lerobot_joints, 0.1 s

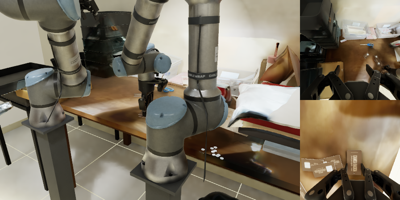R joints -29 -96 -137 -37 90 139, 298 -37 19, 0 0 -100, -98 -21 0, 49. L joints -45 -54 -111 -85 70 42, 378 360 419, 47 -2 -88, -3 -100 0, 88. Camera -543 -601 520, 77 50 -40, 54 -84 0
{"right_j1.pos": -28.6, "right_j2.pos": -95.5, "right_j3.pos": -137.2, "right_j4.pos": -37.2, "right_j5.pos": 90.2, "right_j6.pos": 138.8, "right_grip.pos": 55, "left_j1.pos": -45.4, "left_j2.pos": -54.0, "left_j3.pos": -110.8, "left_j4.pos": -85.3, "left_j5.pos": 70.2, "left_j6.pos": 42.1, "left_grip.pos": 100}

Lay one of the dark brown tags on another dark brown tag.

{"right_j1.pos": -28.8, "right_j2.pos": -96.1, "right_j3.pos": -137.3, "right_j4.pos": -36.7, "right_j5.pos": 90.1, "right_j6.pos": 138.7, "right_grip.pos": 46, "left_j1.pos": -45.4, "left_j2.pos": -54.0, "left_j3.pos": -110.8, "left_j4.pos": -85.3, "left_j5.pos": 70.2, "left_j6.pos": 42.1, "left_grip.pos": 100}
